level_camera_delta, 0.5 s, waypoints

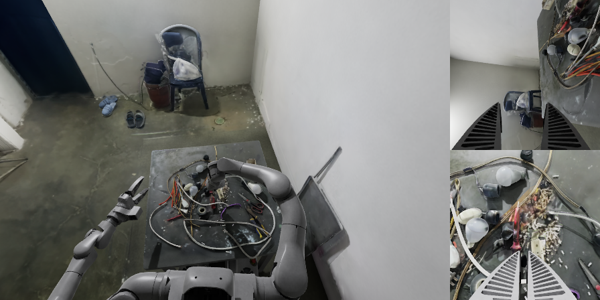R -49 1180 653, -6 96 26, 97 -1 26, 11. L -427 1060 608, 31 22 93, 5 97 -25, 79. Camera 1281, 1 78 63, 100 -1 0

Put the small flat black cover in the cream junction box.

R644488623524511506489 L500500500500500500501
